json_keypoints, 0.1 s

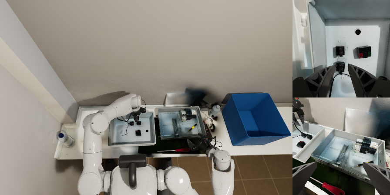R 261 -399 260, 74 34 -58, 40 -92 -2, 89. L 478 -5 155, 1 -5 -100, -100 -1 -1, 35. Camera -92 -48 1341, 54 -3 -84, -4 -100 1
{"right": {"points": [171.5, -439.4, 329.2, 238.8, -348.9, 260.8, 282.8, -448.9, 259.1]}, "left": {"points": [477.5, 1.2, 274.5, 450.7, -5.1, 154.5, 505.7, -4.7, 154.8]}}

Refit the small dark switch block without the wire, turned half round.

{"right": {"points": [171.5, -439.4, 329.2, 238.8, -349.0, 260.8, 282.8, -448.8, 259.1]}, "left": {"points": [480.2, -14.5, 248.9, 453.1, -15.6, 128.8, 507.5, -15.6, 128.9]}}
